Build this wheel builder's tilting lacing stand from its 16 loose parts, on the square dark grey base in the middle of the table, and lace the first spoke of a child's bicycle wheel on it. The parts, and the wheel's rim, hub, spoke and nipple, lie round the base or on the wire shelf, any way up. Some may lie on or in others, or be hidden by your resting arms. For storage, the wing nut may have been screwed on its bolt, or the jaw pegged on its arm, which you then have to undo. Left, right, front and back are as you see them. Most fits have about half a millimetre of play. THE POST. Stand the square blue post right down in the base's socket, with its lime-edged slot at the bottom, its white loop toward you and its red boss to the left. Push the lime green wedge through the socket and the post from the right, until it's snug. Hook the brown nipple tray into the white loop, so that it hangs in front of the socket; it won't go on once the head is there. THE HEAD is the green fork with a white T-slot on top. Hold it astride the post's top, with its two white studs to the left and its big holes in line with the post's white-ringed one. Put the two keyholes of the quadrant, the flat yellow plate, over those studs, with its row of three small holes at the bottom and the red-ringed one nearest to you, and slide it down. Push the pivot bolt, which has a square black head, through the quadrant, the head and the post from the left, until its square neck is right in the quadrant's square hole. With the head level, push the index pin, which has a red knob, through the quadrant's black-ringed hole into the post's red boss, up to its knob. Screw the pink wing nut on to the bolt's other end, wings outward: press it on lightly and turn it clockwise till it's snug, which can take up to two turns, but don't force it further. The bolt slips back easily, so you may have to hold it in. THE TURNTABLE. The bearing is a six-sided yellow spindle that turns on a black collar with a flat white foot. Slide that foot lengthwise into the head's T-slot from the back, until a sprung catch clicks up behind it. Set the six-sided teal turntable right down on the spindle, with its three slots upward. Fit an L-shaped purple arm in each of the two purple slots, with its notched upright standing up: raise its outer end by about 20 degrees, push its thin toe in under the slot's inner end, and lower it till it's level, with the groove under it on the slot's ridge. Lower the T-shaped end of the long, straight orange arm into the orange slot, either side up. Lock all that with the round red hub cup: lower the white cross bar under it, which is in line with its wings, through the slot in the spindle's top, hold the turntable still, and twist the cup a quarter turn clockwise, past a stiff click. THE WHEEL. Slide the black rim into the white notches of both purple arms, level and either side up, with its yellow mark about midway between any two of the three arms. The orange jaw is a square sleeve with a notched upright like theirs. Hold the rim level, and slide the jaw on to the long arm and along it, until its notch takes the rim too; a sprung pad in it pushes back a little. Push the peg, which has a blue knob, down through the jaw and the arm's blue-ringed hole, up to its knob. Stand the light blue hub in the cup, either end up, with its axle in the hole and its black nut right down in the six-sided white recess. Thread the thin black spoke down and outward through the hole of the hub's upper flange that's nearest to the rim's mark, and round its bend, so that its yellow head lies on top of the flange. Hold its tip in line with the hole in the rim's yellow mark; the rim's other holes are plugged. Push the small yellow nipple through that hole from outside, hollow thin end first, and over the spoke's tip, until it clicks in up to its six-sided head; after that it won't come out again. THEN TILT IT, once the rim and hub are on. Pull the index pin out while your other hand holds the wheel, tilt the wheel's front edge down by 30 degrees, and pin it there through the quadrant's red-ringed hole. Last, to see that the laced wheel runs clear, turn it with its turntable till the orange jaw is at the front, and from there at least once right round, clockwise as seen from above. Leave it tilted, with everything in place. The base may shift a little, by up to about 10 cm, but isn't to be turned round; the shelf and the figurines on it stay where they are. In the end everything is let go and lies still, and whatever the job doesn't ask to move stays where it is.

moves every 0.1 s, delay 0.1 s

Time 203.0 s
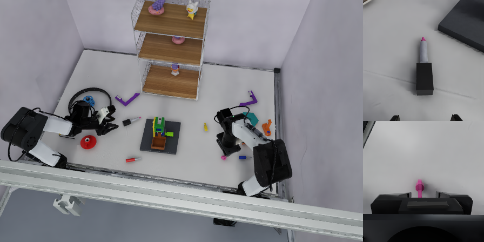C557 R549786395499600502459497591040 L424789434572558538546500411042

R503500496 L500502499
R502499497 L500502499
R502499498 L500502499
L499502499
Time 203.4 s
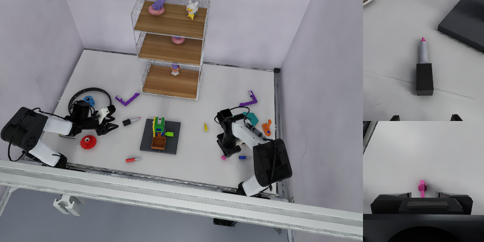C557 R549787394499600501459499591040 L424789434572558538546500411042

L499502499
L499502499
hold
hold
